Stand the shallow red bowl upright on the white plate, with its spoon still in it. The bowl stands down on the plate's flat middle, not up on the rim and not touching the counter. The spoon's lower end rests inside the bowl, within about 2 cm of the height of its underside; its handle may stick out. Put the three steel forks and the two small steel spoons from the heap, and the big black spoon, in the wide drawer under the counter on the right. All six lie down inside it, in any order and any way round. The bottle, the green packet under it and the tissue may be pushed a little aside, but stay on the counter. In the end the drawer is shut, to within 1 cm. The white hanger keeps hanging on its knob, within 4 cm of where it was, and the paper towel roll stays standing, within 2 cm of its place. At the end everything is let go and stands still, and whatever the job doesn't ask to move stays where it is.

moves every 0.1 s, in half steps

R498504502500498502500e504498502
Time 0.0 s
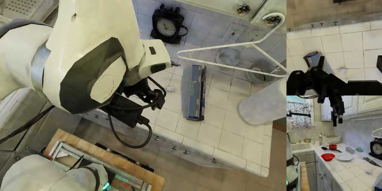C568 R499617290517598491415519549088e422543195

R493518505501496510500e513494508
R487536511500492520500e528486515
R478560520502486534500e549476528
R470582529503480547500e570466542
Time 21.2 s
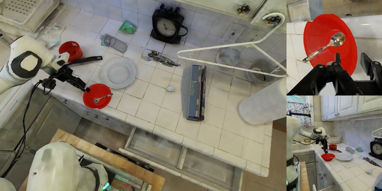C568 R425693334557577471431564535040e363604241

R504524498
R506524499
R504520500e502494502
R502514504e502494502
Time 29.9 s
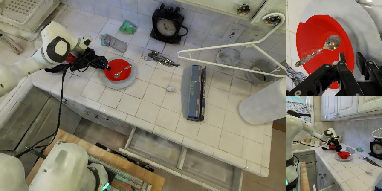C568 R450697369560579487423562516028e374605270

R481456508502502500505
R458422513
R488416515512522503500
R521422510521540508500
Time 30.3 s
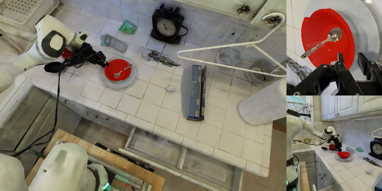C568 R448689373560579488424561522031e374604271

R566448506527556513500
R592472505530564518500
R604488506534566520500
R602492508536566520500
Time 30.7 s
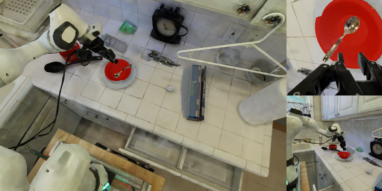C568 R463684374553584485433552554031e380601278

R593492511536566520500
R587490516538564520500
R586490520538564520500
R588490522538564518500
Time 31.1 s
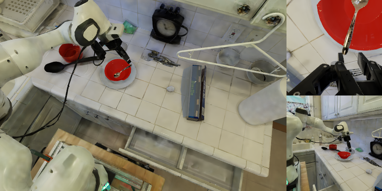C568 R481684376542590485454535581031e389601288

R598490527536564518488
R605492532536566518488
R616494542534566518491
R625496547534568520500
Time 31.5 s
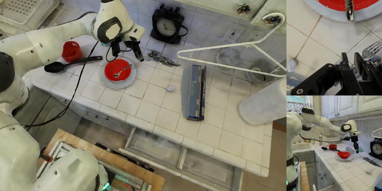C568 R500684379533594489483518597018e402600297

R635500554530568520500
R640506560528568521500
R626528561524558521500
R612548557520550518500
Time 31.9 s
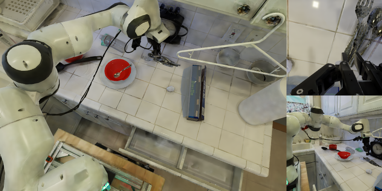C568 R524685385522597493516503599018e423601307

R569562544513532514500
R532570534505518507500
R501560526502508504500
R485548522
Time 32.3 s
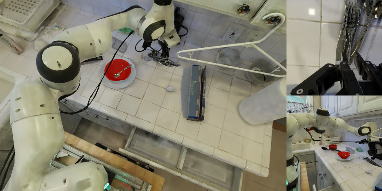C568 R533694387517598494528501596018e437606310

R482528518
R486512517
R490502513
R490498513
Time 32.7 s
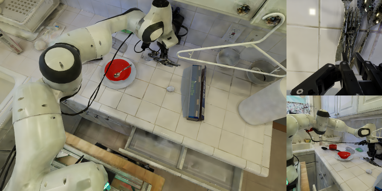C568 R532697388517598493528501596018e437608310

R493498511
R493498511
R493498507
R498498504
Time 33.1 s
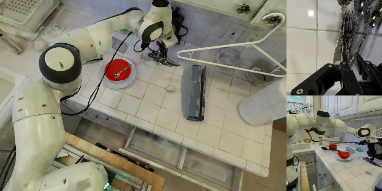C568 R531697389517598495528500596018e437608310

R498498502
R500498500
hold
hold
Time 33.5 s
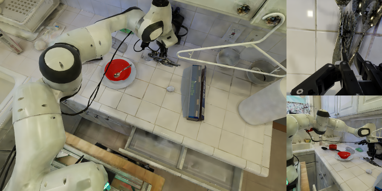C568 R531696390517598495528500596018e437608310

R500502496
R500502496
hold
hold
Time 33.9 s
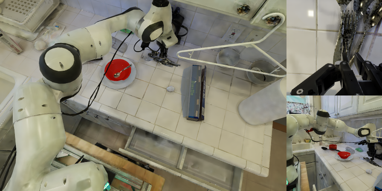C568 R532697390517598495528500596018e437608310

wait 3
R496506500
R494512497
R494516497
R492518497
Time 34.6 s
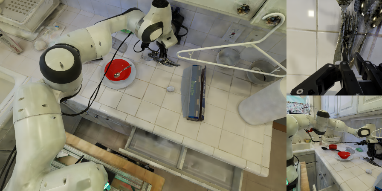C568 R531698389517598495528501596018e437609310

R492520497
R492520497500502500500
R494516497
R496510500e500488500
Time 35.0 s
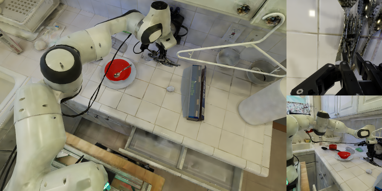C568 R531700389517598494528501596018e436610310

R496506500e500486500
R498504502
hold
hold
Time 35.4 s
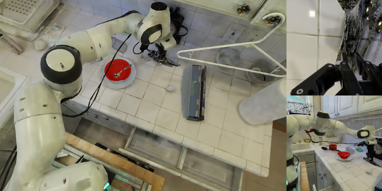C568 R530701389517598494528501596018e436610310

hold
R498496500
R498494500
R498494498
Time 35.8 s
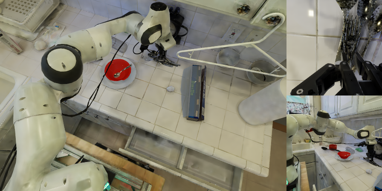C568 R530701389517598494528501596018e437609310

R498496498
R498500496
R498502496
R500504496
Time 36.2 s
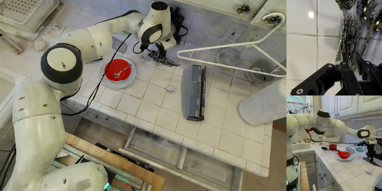C568 R530700389516599495529501596018e437608310

hold
hold
R500500500500498498482
R500500500500498498482
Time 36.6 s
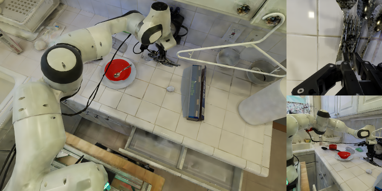C568 R530700389516599495529500596010e437608310

R500500500498498498485
hold
hold
hold
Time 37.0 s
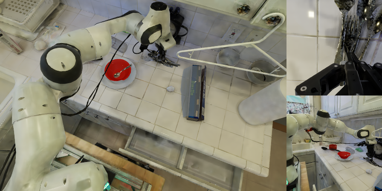C568 R530700389516598495529500596004e437608310

hold
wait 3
R500472498
R500442498
R483406492
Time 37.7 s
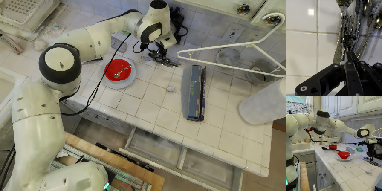C568 R531697389519598494528501596004e436607310

R463382486
R459406485501500506497
R463440486503500508497
R475474487503500508497
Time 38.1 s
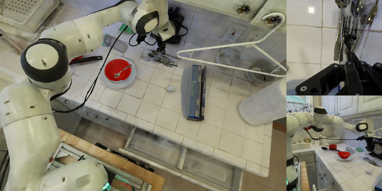C568 R528684389520598494529500596004e431602308

R487494486501500508497
R493498489499500506497
R493498493499498506497
R490496499501498506497
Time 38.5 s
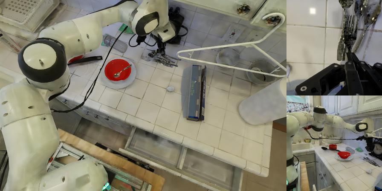C568 R527684387519598494529500596004e430601308

R490494501
R492494503
R492496503
R496500502
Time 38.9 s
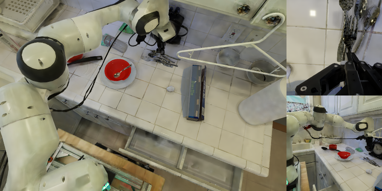C568 R526683387517598495528500596004e430599308

hold
hold
R502504500
R504502500
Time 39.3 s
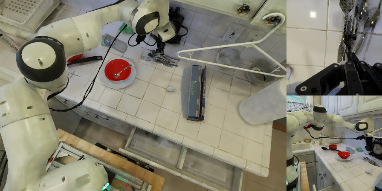C568 R526684387516599495528500596004e429599308

R504500500
R504500500
R504500500
R504500500
R504500500
R504500502
R504500502
R504500502
R504500502
R504500502
R476490465505500493497
R473488459505500491497
R437478416512498485497
R417470380514498487497
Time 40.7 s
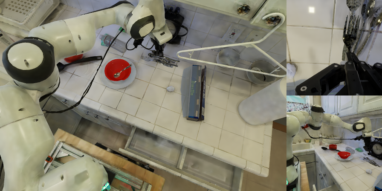C568 R523683382523597496528497596004e421597305

R407464342513498489497
R421462312508500497497
R441464298506502503497
R474472294499504510497
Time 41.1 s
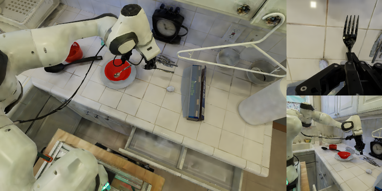C568 R513678357528596497527496596004e400590294

R497476298496504514497
R522482307494504515497
R534484313490502517497
R543486318490500517497
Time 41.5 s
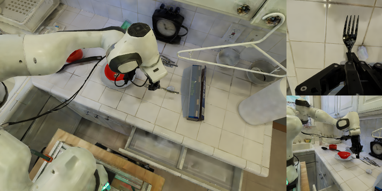C568 R518676328523597490529503596004e397584289

R548488324492500519497
R558490332496500520497
R567492335498498520497
R573492339502498520497
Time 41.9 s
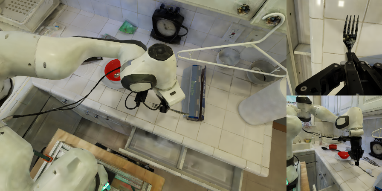C568 R529675301517597484528511595004e405579291

R578492344504498519497
R580492346504498519497
R584492349506496517497
R589498355508496517497
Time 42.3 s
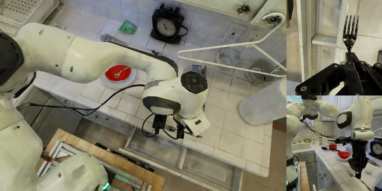C568 R541675276508598482526515595004e423574296

R596504362510496517497
R611518380514496520497
R621530393515496524497
R632542404519496526497
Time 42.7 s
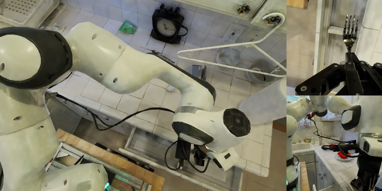C568 R556678254498599485523515596004e450571297

R637546411521498529497
R639548415523498529497
R638550417523496529497
R611574442524492521497
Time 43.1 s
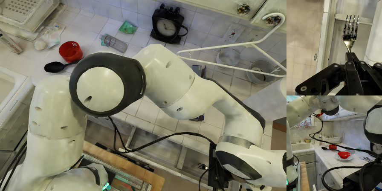C568 R575686239485599496521507598004e482573287

R585600463524488515497
R553624490526482505497
R537640510530478499497
R528638521535474490497
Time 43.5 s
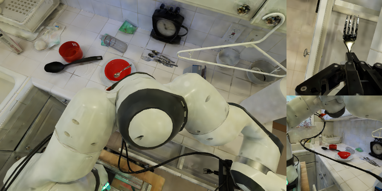C568 R582701236482598510512492599004e500580277

R528630521538472484497
R524610519539468478497
R522592521539466474497
R518574522537464472497
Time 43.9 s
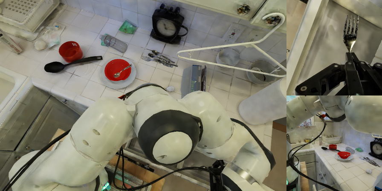C568 R584717240487595527493472596004e507586271

R511564525534462470497
R503558527528458467497
R497556528524458465497
R487556529516456466497
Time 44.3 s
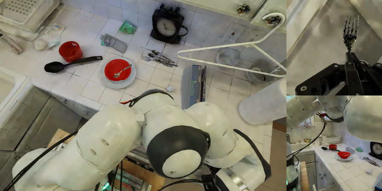C568 R584725245494591540466460585004e510588267

R477556526510454465497
R469558523502454466497
R465560522496452467497
R462564516485454472497
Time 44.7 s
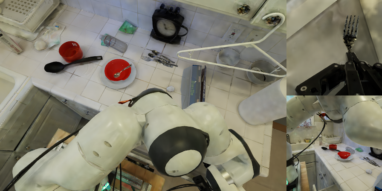C568 R580731250498591542440465572004e510589269

R460568514476456477497
R465564508472464483497
R468558502471470487497
R476546495477478489497
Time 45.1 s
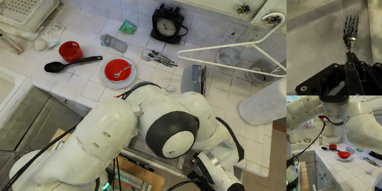C568 R576739253497595532424478561004e507593275

R483536488483486492497
R490524483489494493497
R496516481494500495497
R498512482496502496497
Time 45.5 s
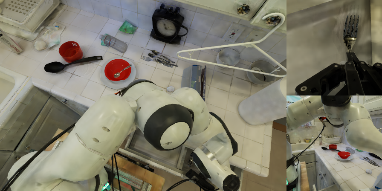C568 R574741254497596527420481558004e505595278

R498510482496502496497
R498510482496502496497
R498510482496504496497
R498510486
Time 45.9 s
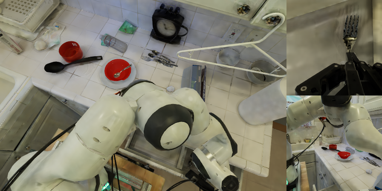C568 R574742252499596527421483558004e505595279

R497506490
R498502496
hold
hold
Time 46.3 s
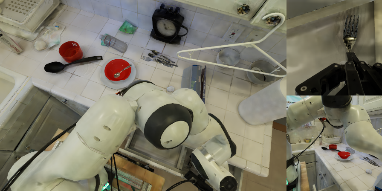C568 R574743251499597526421484559004e505596279

hold
hold
hold
hold
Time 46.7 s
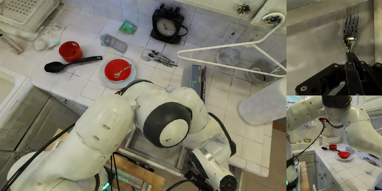C568 R574743252500597525421484559004e505596280

hold
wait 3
R500500500500500500514
R500500500500500500510
R500500500500500500508
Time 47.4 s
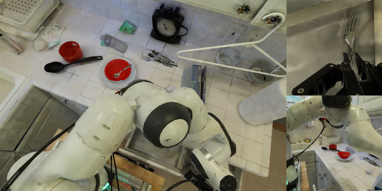C568 R574743251500597525421484559014e505596280

hold
R495468491501502506500
R490438483503506512500
R480400478498512518500
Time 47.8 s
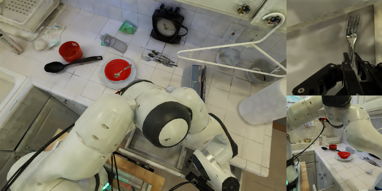C568 R575740249498597524422484560013e504594280

R472370483495518522500
R460346493484532520500
R449332502472542517500
R439328509462548514500
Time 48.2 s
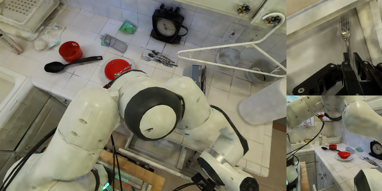C568 R574719244495599514433486573013e495583283

R432332512456552511500
R425338520453554507500
R421346525453556505500
R409368554460554497500
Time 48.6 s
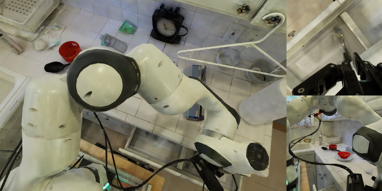C568 R567693248495600492454504589013e473572292

R398390581467550492500
R389416606475544487500
R386434618482540486500
R386452620486536484500
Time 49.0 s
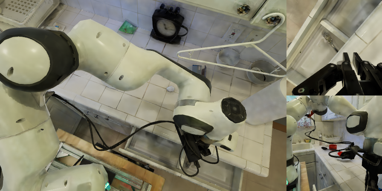C568 R553680268500599484474515595013e445569296

R390462616488534482500
R392476612492534483500
R396486615496532483500
R398496619500530482500
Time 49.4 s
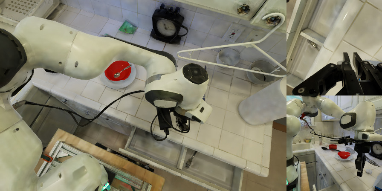C568 R537676290507598483489517598013e421571294

R399504621504530482500
R405506624506530483500
R413508629506532485500
R426512636508534487509
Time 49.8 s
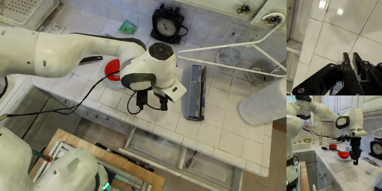C568 R522676311514598488504512599014e404575289

R439514648507536489509
R456518656507540491507
R469520662507544495500
R481522667506546497500
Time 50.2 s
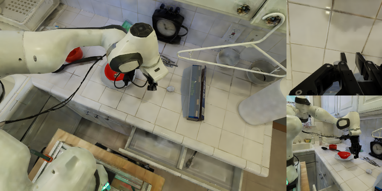C568 R513677335518598492522504597023e399582289

R492524672506548499500
R508526674506548503500
R518530675506546505500
R545534670505538509500
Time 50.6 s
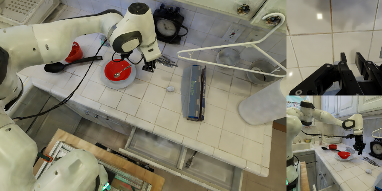C568 R512678361518598495542497591023e406589296

R563538666505530513500
R589544657504520519500
R605546651501514522500
R602564627499508522500
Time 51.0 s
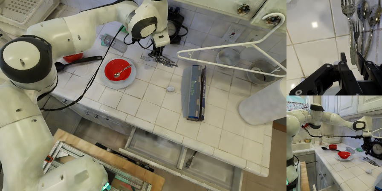C568 R523683384511599499551496586023e426596306

R590578607500504520500
R558586573496504514500
R527586549495502509500
R503570530493502505500
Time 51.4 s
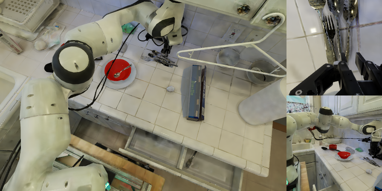C568 R534693393505600500552498586023e447605310

R492550521494502503500
R490528515496502504500
R495512509
R499504506
